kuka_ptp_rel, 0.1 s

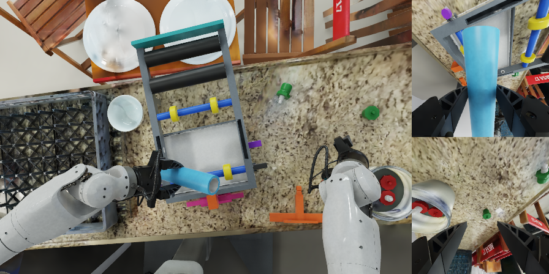R joints -110 54 75 -96 12 -15 38, 440 -517 196, 29 -34 -89, 84 54 6, 60. L joints 140 51 -150 -108 101 -28 43, 366 -30 242, 0 -60 -80, 99 -11 8, 52. Camera 476 -204 1101, 0 12 -99, 1 -99 -12

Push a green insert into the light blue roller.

R: PTP_REL {A1 -2.02, A2 1.38, A3 2.66, A4 -0.72, A5 -1.40, A6 1.87, A7 -1.31}
R: GRIP(60.6)
L: GRIP(10.7)
